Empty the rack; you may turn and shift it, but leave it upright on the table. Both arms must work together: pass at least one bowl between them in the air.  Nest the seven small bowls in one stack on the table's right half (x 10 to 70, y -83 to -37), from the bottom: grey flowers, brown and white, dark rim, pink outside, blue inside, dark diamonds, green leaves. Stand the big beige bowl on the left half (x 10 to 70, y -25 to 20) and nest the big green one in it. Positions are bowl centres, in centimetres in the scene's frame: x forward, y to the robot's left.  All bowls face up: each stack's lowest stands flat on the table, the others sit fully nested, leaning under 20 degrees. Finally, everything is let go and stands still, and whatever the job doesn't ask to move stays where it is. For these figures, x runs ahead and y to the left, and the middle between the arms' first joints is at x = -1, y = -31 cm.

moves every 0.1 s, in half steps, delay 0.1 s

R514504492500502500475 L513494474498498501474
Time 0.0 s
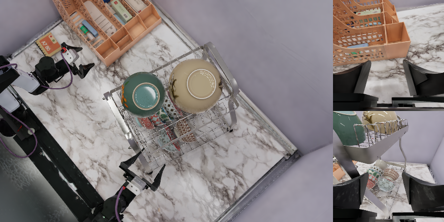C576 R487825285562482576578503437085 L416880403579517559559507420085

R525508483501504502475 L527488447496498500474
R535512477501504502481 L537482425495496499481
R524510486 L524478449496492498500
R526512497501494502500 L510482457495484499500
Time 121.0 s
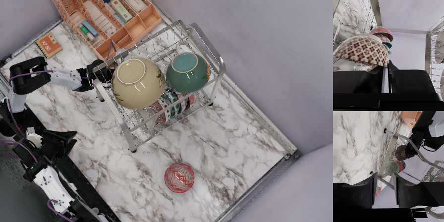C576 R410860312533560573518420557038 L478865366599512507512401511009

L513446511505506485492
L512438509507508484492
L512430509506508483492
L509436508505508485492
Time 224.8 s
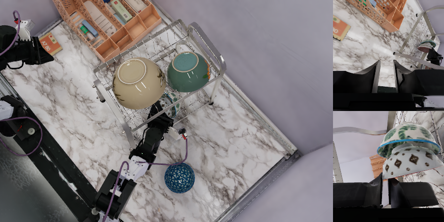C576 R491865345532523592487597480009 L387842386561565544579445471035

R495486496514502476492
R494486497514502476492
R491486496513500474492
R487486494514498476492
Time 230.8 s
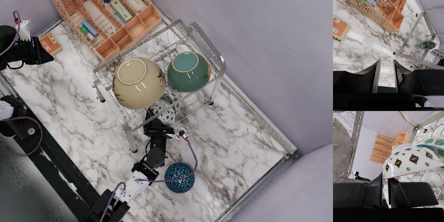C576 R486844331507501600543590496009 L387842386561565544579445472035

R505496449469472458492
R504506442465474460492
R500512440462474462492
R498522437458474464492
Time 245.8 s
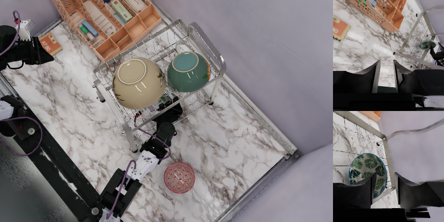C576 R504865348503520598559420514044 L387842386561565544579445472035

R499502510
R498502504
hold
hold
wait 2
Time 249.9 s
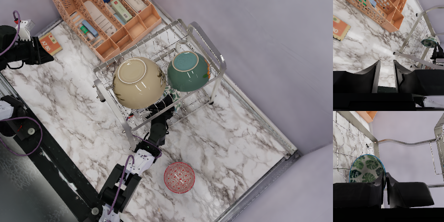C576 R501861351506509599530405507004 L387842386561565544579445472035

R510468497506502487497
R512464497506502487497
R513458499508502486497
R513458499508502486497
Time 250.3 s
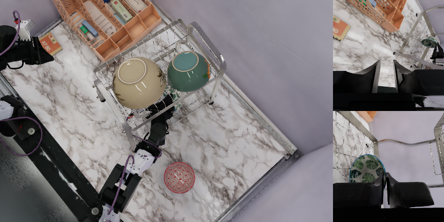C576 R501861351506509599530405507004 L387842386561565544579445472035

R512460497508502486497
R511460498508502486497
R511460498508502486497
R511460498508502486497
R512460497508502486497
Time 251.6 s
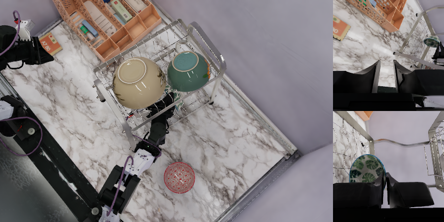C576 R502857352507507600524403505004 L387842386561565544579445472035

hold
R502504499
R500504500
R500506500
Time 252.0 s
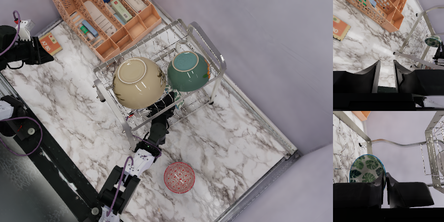C576 R502856352507505600523403503004 L387842386561565544579445472035

R498506501
R498506501
R497506499
R499506498
R500506500
R498506501
R510480497505498504497
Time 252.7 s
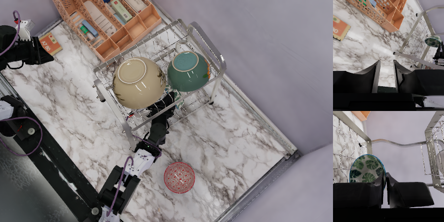C576 R502856352507505600524403503004 L387842386561565544579445472035

R518456494509496508497
R540438477516490512497
R556424461520482511497
R556430442519478512497
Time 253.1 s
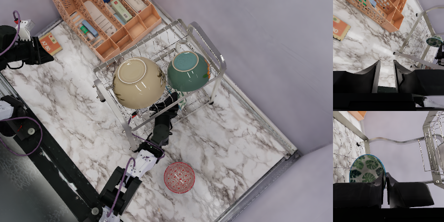C576 R507853350507502600528404500004 L387842386561565544579445472035

R549444432513476514497
R532460435508474514497
R516468435502476520497
R512472433500480523497
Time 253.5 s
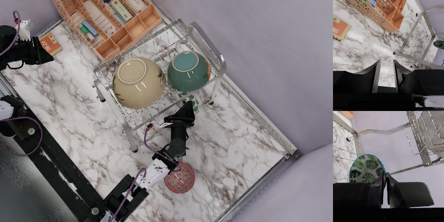C576 R520846338503495600535406494004 L387842386561565544579445472035

R507476433496486525497
R506486427492496535497
R502506425486502547497
R497528423480508558497
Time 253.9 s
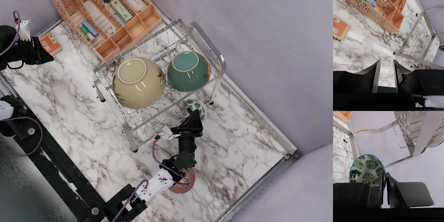C576 R524837327501491600541409492004 L387842386561565544579445472035

R496546426478514566497
R494556430478516570497
R495560431479518572497
R498560429480520574497
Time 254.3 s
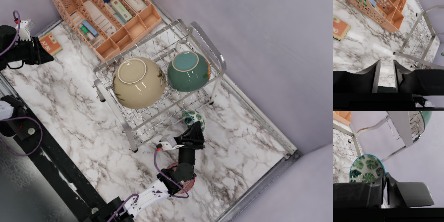C576 R525833317508495600555417492004 L387842386561565544579445472035

R500558428481522576497
R498552429484522576497
R495550431485520578497
R494550434488520579497
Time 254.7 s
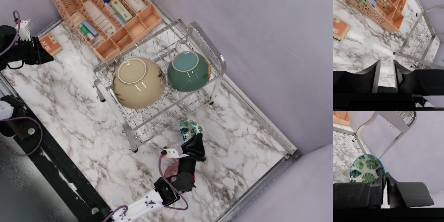C576 R526831305519502598574434487004 L387842386561565544579445472035

R493550437489518580497
R495550440490520578497
R497548444490518575497
R496550445491520572497
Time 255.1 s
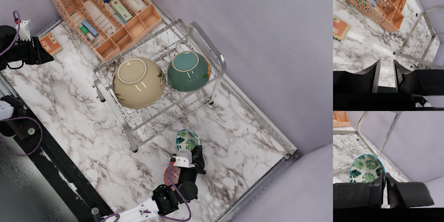C576 R527833295528511595588456479004 L387842386561565544579445472035

R494556446491520572497
R489564446490520575497
R486566448492520574497
R481566448491520572497
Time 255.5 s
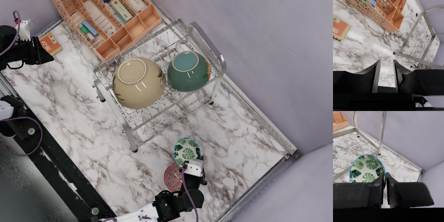C576 R528836287534521592593479470004 L387842386561565544579445472035

R477568449491520572497
R474568448492520574497
R470568448492520574497
R470560464496514560497
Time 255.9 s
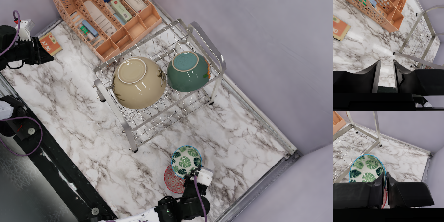C576 R529841278539532586591500459004 L387842386561565544579445472035

R466562469495512559497
R464560474496512558497
R465558472496512558497
R469550479498508548497
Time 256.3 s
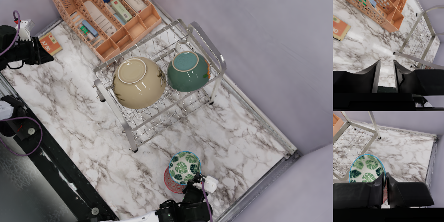C576 R527844273540540582586513452004 L387842386561565544579445472035

R469548483498506545497
R470548488500504544497
R470546488500504544497
R470546488500506544497
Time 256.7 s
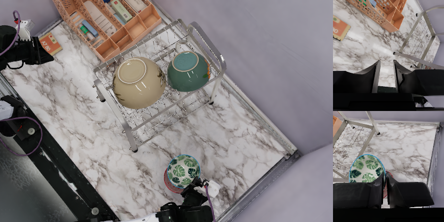C576 R526846270540545580582521447004 L387842386561565544579445472035

R470546488500506544497
R468544489500506544497
R470540492503504540497
R472538496502500536497
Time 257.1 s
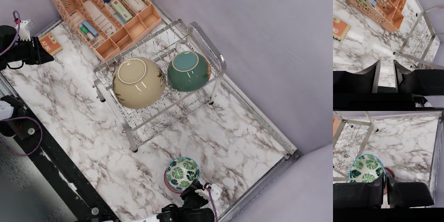C576 R526848267540549578578526444004 L387842386561565544579445472035

R472536500503498533497
R472534504504498530497
R472532504503498529497
R474530506503498529497
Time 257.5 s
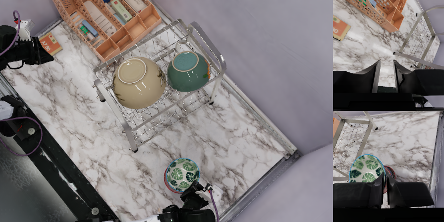C576 R525849266539550577577528443004 L387842386561565544579445472035

R475528505503496526497
R477520504503496521497
R480508505503496512497
R485498506504496507497
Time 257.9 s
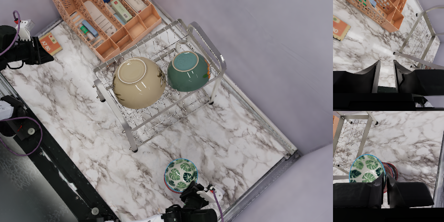C576 R523853266534554577573536442004 L387842386561565544579445472035

R491492505
R496492505
R498494504
hold
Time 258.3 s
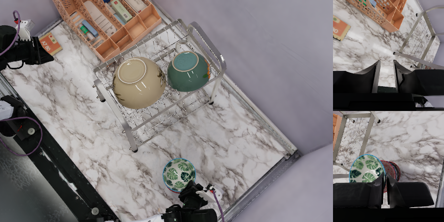C576 R522853267532554578573538444004 L387842386561565544579445472035

hold
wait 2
R508520498498500497497
R513542495
R513560495495500496497
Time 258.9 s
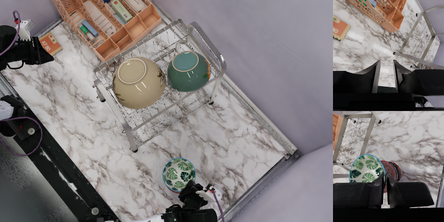C576 R522853267532554578574538444004 L387842386561565544579445472035

R510580494
R503582494
R501572495497500502497
R501556495
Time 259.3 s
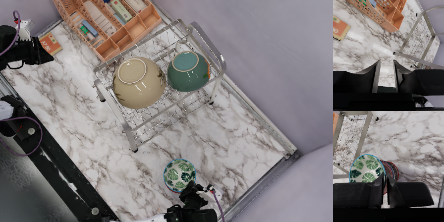C576 R523860267531554578573539444004 L387842386561565544579445472035

R501548495496500500497
R499540494
R499534494
R497530495497500502517
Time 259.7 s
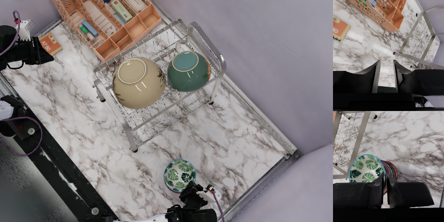C576 R523863267531554578573538444004 L387842386561565544579445472035

R497530495497500502517
R496530493495500503515
R495532491495502503500
R493514483493502504500
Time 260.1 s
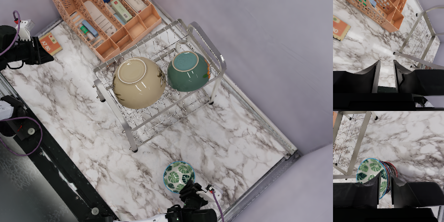C576 R523863267531553579574538445020 L387842386561565544579445472035

R490490478493502504500
R485462483495498503540
R481436490498492501540
R473404518504480495532
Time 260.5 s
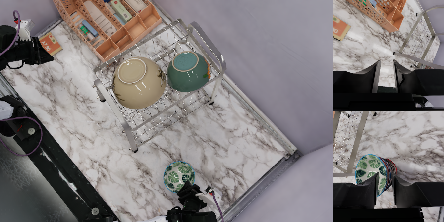C576 R522864265530555578573540444030 L387842386561565544579445472035

R458386539511470491505
R438378564517462493500
R422378580520456495500
R411378589523452496500
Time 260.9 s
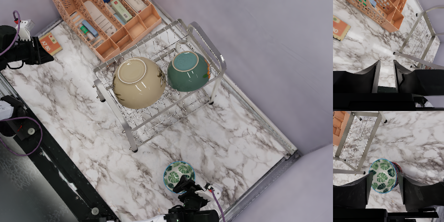C576 R519850269523550584580539455062 L387842386561565544579445472035

R410378587524452498500
R410378585526452497500
R410376585527452498500
R412378584527452498500
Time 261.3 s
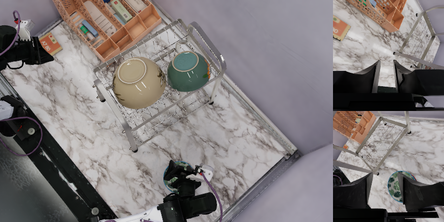C576 R509833283504539592589540479062 L387842386561565544579445472035

R414382583526452501500
R418388582524452502500
R419392580522454506500
R423394579520456502500
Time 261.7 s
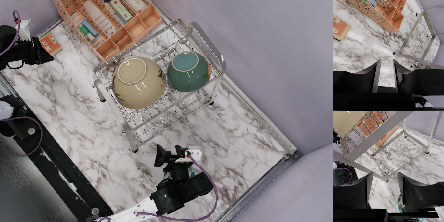C576 R499816296483526595593536507062 L387842386561565544579445472035

R426394575521458500500
R439424559514468501500
R455454538507480505500
R471478522502490508500
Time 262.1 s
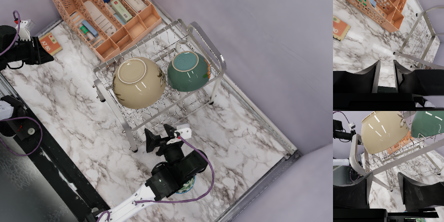C576 R489802308464517592590532529062 L387842386561565544579445472035

R481482518500494507500
R481484518500494504500
R480486521499494503500
R481484518
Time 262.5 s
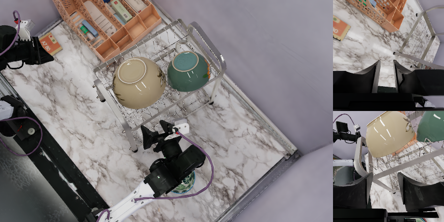C576 R487801310461516591588535532062 L387842386561565544579445472035

R485484514
R490486510
R492488507
R494488506
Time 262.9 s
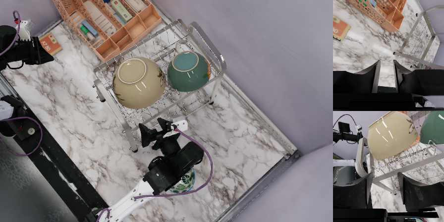C576 R485800311459515590587535534062 L387842386561565544579445472035

R494490506
R494490506
R494492506
R498496504
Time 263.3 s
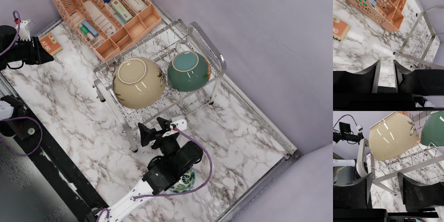C576 R485799312458515590587534535062 L387842386561565544579445472035

hold
R504502500
R504502500
R503502501
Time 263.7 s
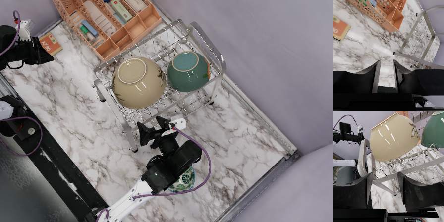C576 R484799312458515590587534535062 L387842386561565544579445472035

R502504499
R502504499
R500504500
hold
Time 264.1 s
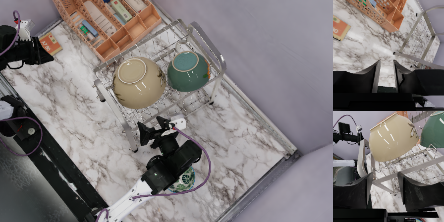C576 R485799312459515590588534534062 L387842386561565544579445472035

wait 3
R493504508497500499500
R487506517495500499500
R482508524492500498500
R479508528489500497500
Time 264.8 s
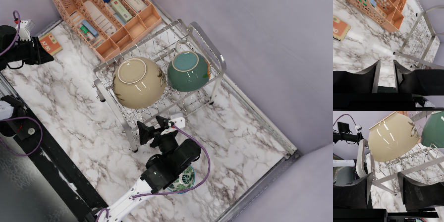C576 R484799313459517590588535534062 L387842386561565544579445472035

R484508528490500494500
R488506528492502493500
R489508525494502494500
R491508524496502493500
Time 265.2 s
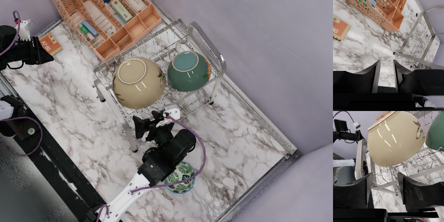C576 R480801318458522588588536533062 L387842386561565544579445472035

R496504516
R496502516
R498500517
R497500518501502497500
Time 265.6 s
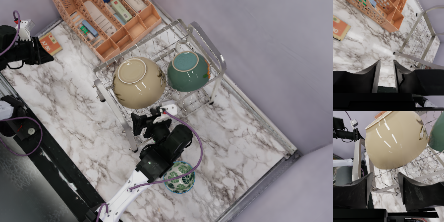C576 R479802320459524588588535532062 L387842386561565544579445472035

R493500520
R493502520499500498500
R496504521
R500504516
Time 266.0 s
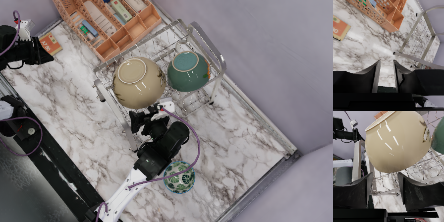C576 R477802322459525587588535531062 L387842386561565544579445472035

R502500511
R501498506
R501498506
R501498506
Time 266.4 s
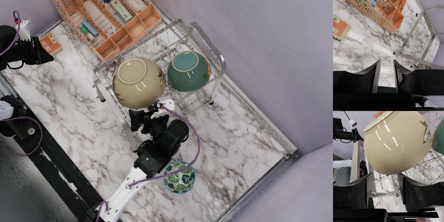C576 R477803323459526587588536531062 L387842386561565544579445472035

R502498503
R501496502
R502496499
hold
